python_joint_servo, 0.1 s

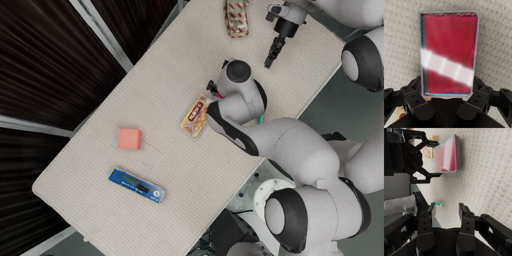R joints -18 35 -13 -114 40 92 -118, 422 -337 80, -26 81 -52, 16 -49 -85, 40. L joints -70 41 29 -111 -31 145 1, 464 -151 18, 2 1 -100, -93 -38 -2, 80. Camera 385 109 1190, 7 -7 -99, -74 -68 0
right.servo_j([-0.318, 0.605, -0.227, -1.985, 0.701, 1.612, -2.066])
right.gripper.move(0.040)
left.servo_j([-1.226, 0.715, 0.509, -1.939, -0.537, 2.525, 0.020])
left.gripper.move(0.080)

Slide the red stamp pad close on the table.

left.servo_j([-1.230, 0.706, 0.511, -1.946, -0.537, 2.524, 0.013])
left.gripper.move(0.067)
